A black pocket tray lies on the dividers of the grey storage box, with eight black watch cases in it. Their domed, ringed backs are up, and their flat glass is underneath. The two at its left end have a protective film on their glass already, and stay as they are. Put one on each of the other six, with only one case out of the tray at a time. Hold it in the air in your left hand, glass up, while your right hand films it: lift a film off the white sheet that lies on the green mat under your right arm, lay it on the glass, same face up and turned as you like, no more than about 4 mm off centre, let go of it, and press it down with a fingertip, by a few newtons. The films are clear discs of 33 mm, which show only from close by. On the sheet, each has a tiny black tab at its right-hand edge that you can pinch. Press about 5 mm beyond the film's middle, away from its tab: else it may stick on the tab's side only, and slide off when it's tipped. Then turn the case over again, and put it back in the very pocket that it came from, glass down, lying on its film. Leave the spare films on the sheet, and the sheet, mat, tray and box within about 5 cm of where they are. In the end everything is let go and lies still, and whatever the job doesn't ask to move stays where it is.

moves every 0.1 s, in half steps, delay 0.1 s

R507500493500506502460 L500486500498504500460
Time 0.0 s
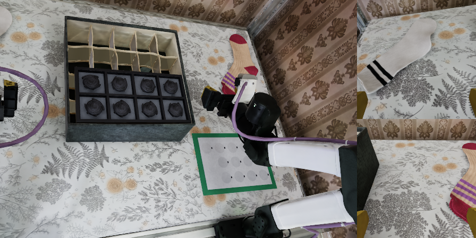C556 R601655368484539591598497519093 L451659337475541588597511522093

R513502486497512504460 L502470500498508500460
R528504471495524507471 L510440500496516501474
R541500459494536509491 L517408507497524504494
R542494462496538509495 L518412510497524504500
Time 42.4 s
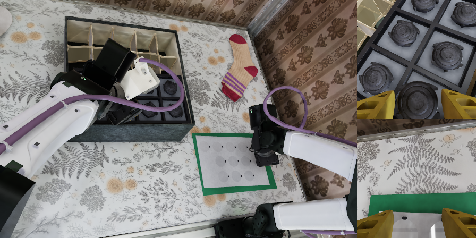C556 R649672331565572523518514403044 L531650338548575546565505424040

R513504478487502491500 L505498495498502491490
R508504481489500494500 L509492496500504492490
R505502485491500496500 L510488500502504492490
R503502486492500498500 L508488502503502495490
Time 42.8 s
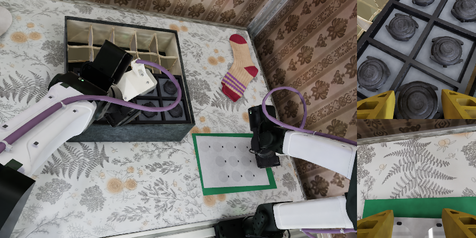C556 R650673329568571521518512402044 L531651337549575544565502424040

R502502490 L505488503
R501502494 L503490505
L503492505
L502492502
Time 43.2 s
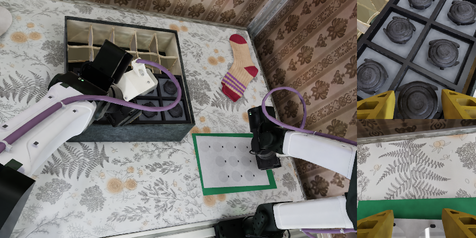C556 R651673328568571519518509402044 L531650337551574544565501424040

L500494502
L500496500
L500496500
L500496500
hold
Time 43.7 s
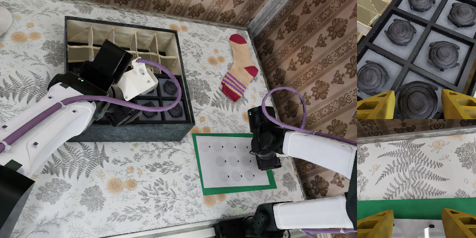C556 R651673328568571518518509402044 L532650337551574545565501424040

hold
hold
hold
R491504494498504502481 L498506498
R486510487496508501481 L496512497498500502490
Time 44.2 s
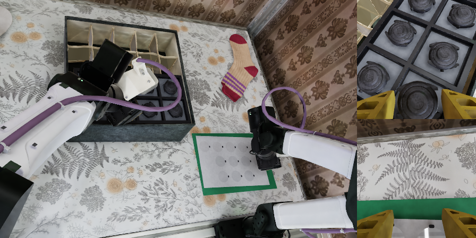C556 R651673328568571518517508402040 L532650337551573545565501424040

R486512487496508501490 L495516495495498503490
R489506496500506502500 L495518497495498503490
R491500504504504501500 L495522497493498503490
R493500507504504501500 L495528497491498504490
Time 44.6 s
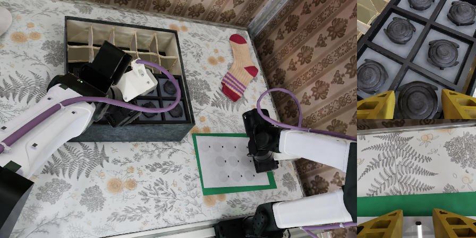C556 R650676324569571512515502401026 L531650337551574544565501424040

R493500507502502500500 L496530497491498504490
R493500507 L496534497491498504490
R492498509502502500500 L496534499491498504490
R494498509 L496534499491498504490
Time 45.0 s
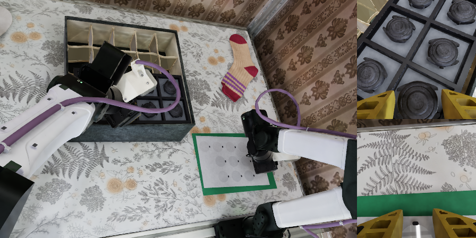C556 R650677324569571510514501401026 L531651337551574544565500424040

R494496509 L496532499491498504490
R493492513506502501500 L496532499491498504490
R493492513506502501500 L496532499491498504514
R493492513506502501500 L496532499493498505509
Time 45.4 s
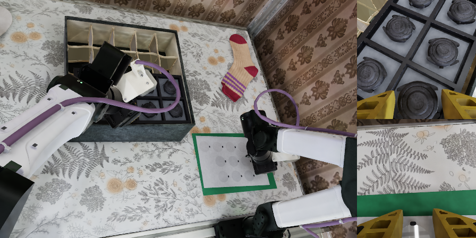C556 R650677323569571510514500401026 L531651337550574544566500424042

R493494513 L496528499493500505506
R495496507 L496518499
R497498504 L496510499
L496504499
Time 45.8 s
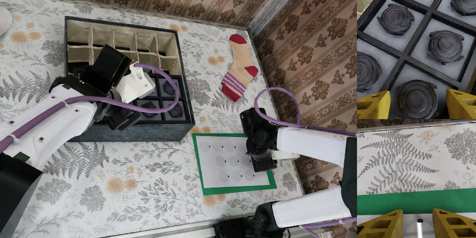C556 R650676325569571511513502401026 L531655336550576542566498425049

L496502499
L498484502504500501500
L498466502509500498500
L498448502513500496500
L498430502518500493500
L498414502522500492500
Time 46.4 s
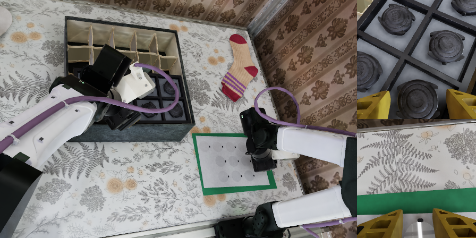C556 R650676325569571511513502401026 L531653337550575543566500425049

L500410500522500492500
L497424505520508494500
L496434511517516495500
L496454520513530498500
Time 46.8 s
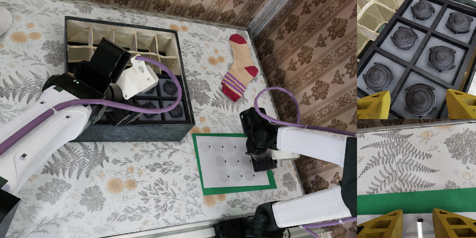C556 R650676325569571511513502401026 L530645337551571548566504425049

L503460527510544500500
L509478528505554503500
L508502520499560506500
L508512510495564507500
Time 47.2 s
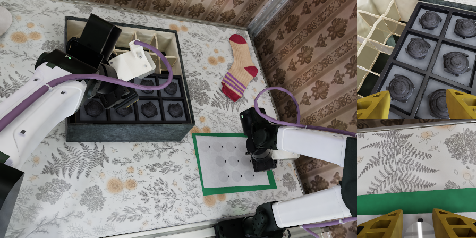C556 R650676325569571511513502401026 L528643345557570542552509415049

L507510505495564505500
L508506500495562503500
L507504493493556503500
L507502487494550501500
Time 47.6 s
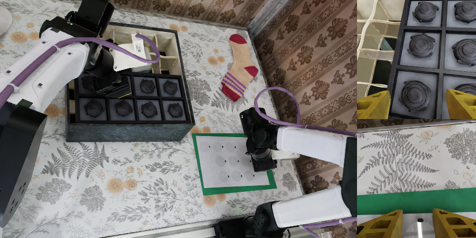C556 R650676325569571511513502401026 L527646351562574528531510406049

L508498479492538498500
L507496475492532498500
L506496479490530498500
L506496489493530496500
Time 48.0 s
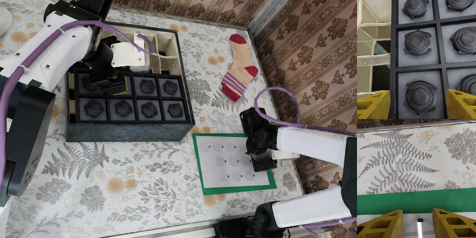C556 R650676325569571511513502401026 L528647352563576518516511402049

L504500491491530496500
L503500484490526498500
L504494478489520496500
L507490473489516494500
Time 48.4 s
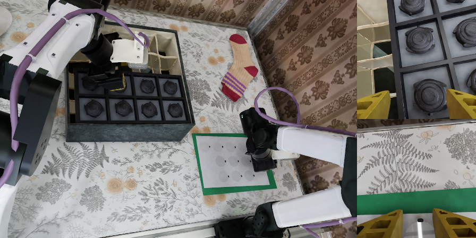C556 R650676325569571511513502401026 L527649355563577512505511401049

L507488475491512494500
L509488477491508492500
L508488481491506492500
L508488481491506492500
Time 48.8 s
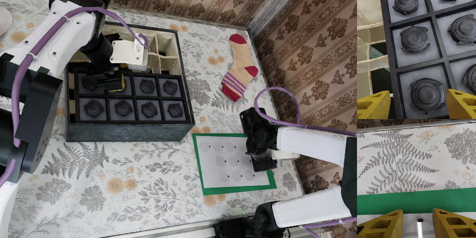C556 R650676325569571511513502401026 L527649354563577509502510401049

L505490483491506494500
L505492487493504496500
L502498490
L499502494
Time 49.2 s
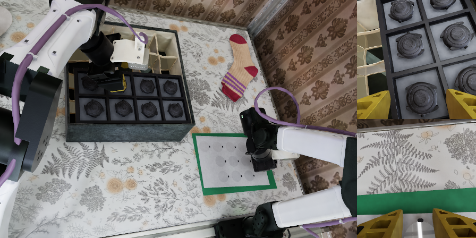C556 R650676325569571511513502401026 L528647352565576505499507400049

hold
hold
hold
hold
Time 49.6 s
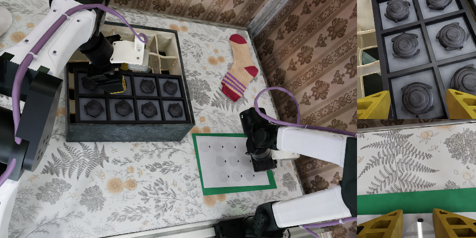C556 R650676325569571511513502401026 L528648351565576504499506400049

hold
L499508504
R498502500 L499516506500496500500
L498524508498496502500
R498502500500498500500 L498526508
R498504498498498500500 L499528506
R501506496 L499526506498496502500
R501508496496500499500 L499524506
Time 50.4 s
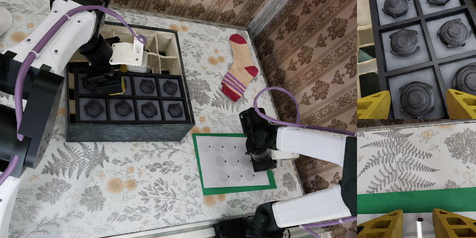C556 R649676325569571511514502401026 L528650351565576502499504400049

R501508494 L499526506496496501500
R501508494496500499500 L499526504
R501506496 L497526504
R501506496496500499500 L499520504
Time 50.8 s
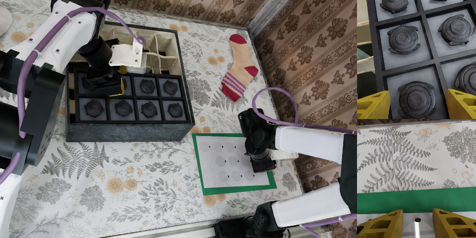C556 R650677324569571509514499401026 L528653352565576501499502400049

R501506496 L499518504498496502500
R501506496 L500520502
R501504496 L500524502
R501504496 L499522504
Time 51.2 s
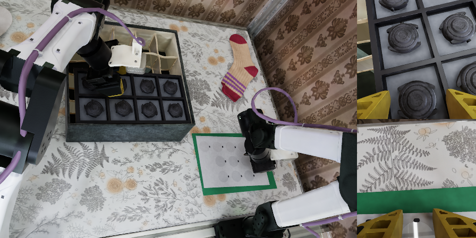C556 R650678324569571508514499401026 L528654352565576501499501400049

R501504496 L499520504
R501504496 L500522502496496501500
R501504496 L500524502
R501504496 L500522502
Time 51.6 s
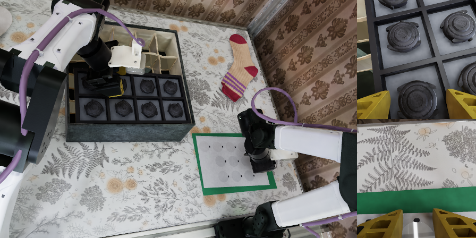C556 R650678324570571508514499401026 L528655352565576500499501400049

R501504496 L499516504
R501504496 L499510504
R501504496 L499510504
R501504496 L500512502
R501504496 L500510502
R501504496 L500510502
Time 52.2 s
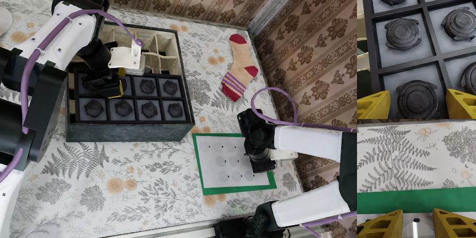C556 R650678324570571509514498401026 L528656352565576500500500400049

R501504496 L500512500
R501504496 L500510498
R501504496 L498508498
R501504496 L499508496
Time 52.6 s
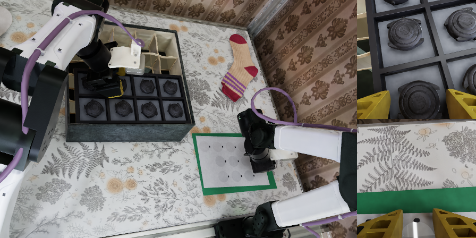C556 R650678324570571509514498401026 L528656352565576501501500400049

R501504496 L499506496
R501504496 L498506498
R501504496 L498504498
R501504496 L498504498
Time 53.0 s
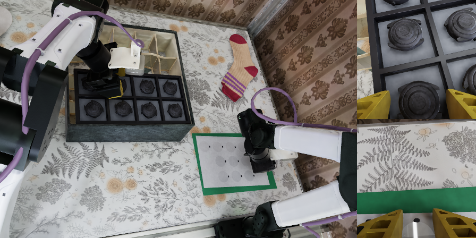C556 R650678324570571509514498401026 L528657352565576501501500400049

R501504496
R500504498
R501504496498500500474 L498502500500500502492
R501504496498500500474 L498502500500500502492
R499504494498500502491
R499504494497500504495
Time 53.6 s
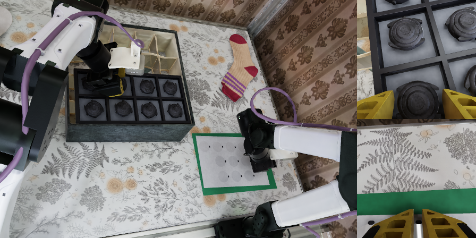C556 R650678325571570509514499401005 L528657353565576501501500400041

R497504493497500504495
R497504493497500504495
R497504493 L498502498500500502485
R497504493 L498502498500500502485
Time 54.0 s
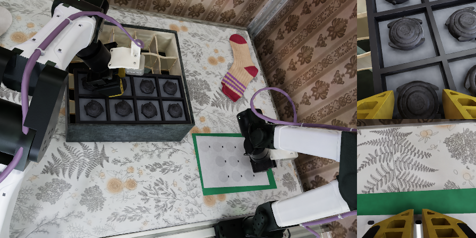C556 R650678325571570509514499401006 L528657353565576501501500400040

R497504493 L498502498500500502486
R497504493 L498502498500500502487
R497504493 L498502498500500502487
R497504493
R497504493
R499504494
R499502494
R499502494
R499502494
R499502494
R499502494
R499500496 L500482500504500499490
R498496500502500502495 L500466500509500498490
R498494500 L500446500513500496490
R498492502505500503495 L502426502517500497490
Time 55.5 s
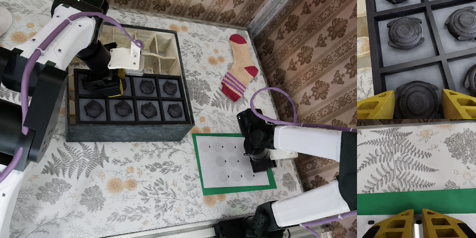C556 R650678325570570509514499401006 L528657352564576501502500400040

R497488504 L506410511525502495490
R497486504 L511394516531504490490
R497484504 L529386540544508484490
R499480504 L542384564557514481490
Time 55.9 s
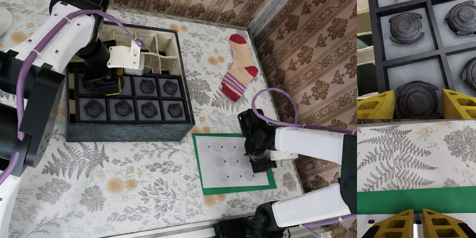C556 R649677324569572510514500401006 L526654352561579505502504400040

R501468504 L555388584567518479490
R503456505 L568384599578522477490
R506458509505500495495 L559394583566520478490
R507446516506500491495 L561400584566522478490
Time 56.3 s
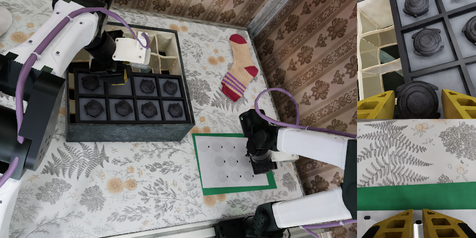C556 R648677322566574508514499401006 L529648359563576515499521402040

R508436522508498491495 L564402588569524479490
R503420527510492490495 L571404596574526478490
R498408528512486490495 L579404595578528479490
R491396527510478490495 L580400591578528479490
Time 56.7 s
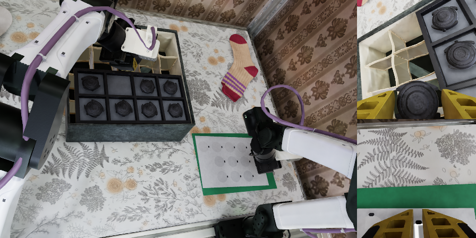C556 R648670322565575510517499401006 L535643370567568528494544410040

R483388525506470489495 L580390587580528477490
R479384524506464489495 L579382583582528478490
R480384520504462489495 L580376579584528478490
R480386516504462489495 L582372571584528478490
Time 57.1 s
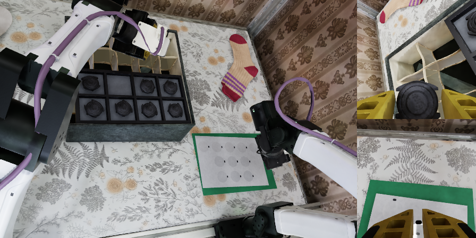C556 R644659324563575522531501405006 L542639378571560538490562422040

R480386516504462489495 L581368565586528478490
R478388516504462489495 L580364557586528478490
R478388516504462489495 L578360550586528478490
R489412514506474491495 L562374535571524480490
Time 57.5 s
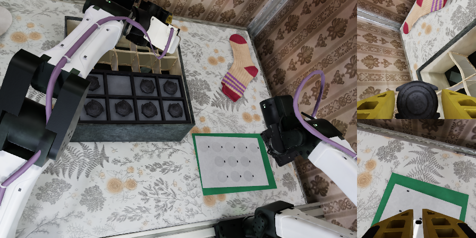C556 R639647326558575533550500413006 L550633387576546546487580441040

R489412512508474491495 L562370527571524480490
R485406513508472491495 L563368523575524480490
R478390518511466494495 L571360520582526480490
R476382520515464495495 L575356513586526480490
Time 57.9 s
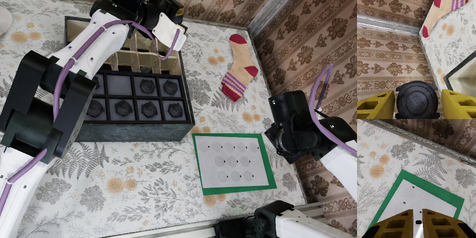C556 R635638326552575540563498422006 L555627392579534551488591459040

R487410514513474495495 L560368504573524482490
R485412511511474494495 L556364497573524482490
R484406511511472494495 L554360495577524481490
R476390516515466497495 L557354489584522480490
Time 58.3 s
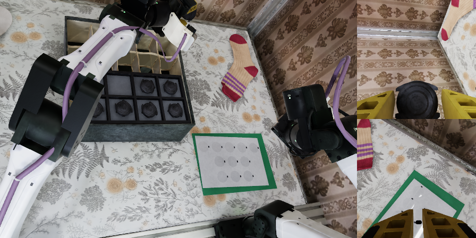C556 R631629327545576548575498433006 L562621394582520553489597480040

R474384517517464497495 L561356480588524479490
R473386515515464497495 L561356469590522479490
R471390515515462497495 L558352465592522480490
R470392516515462497495 L550352455592520480490
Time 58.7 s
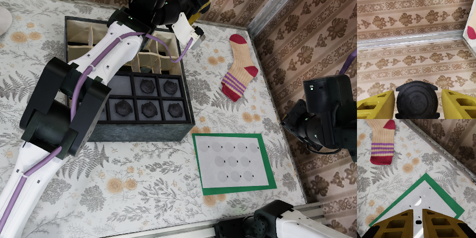C556 R626615329533575557587499451006 L569613395586501551494599508040

R481420515513474496495 L535366458577518481490
R478422516513474496495 L532370451577516481490
R472418517515472497495 L532372443579516481490
R465402522516466499495 L533370435586514480490
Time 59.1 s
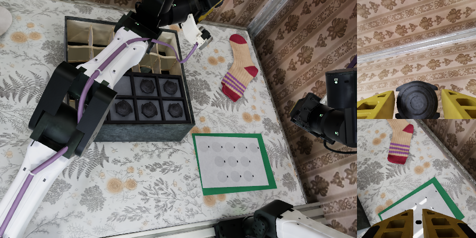C556 R622607329523575562594499466006 L573606394587486548499595530040

R460398525518464502495 L536374424588514479490
R460400525518464502495 L531376416590514477490
R456406524518462502495 L524380409591512475490
R454408525518462502495 L519384406591510475490
